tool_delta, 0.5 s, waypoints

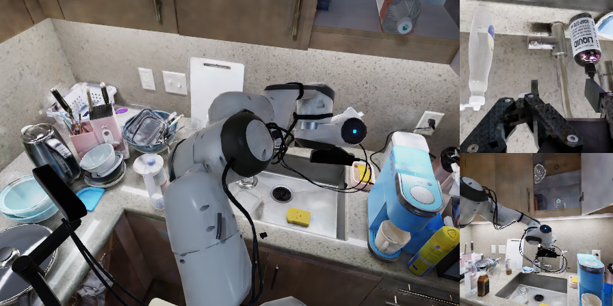R 330 708 827, 4 66 75, -100 -4 9, 55. Camera 977, 0 70 71, 100 0 0

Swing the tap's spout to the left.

R493534557504504498501
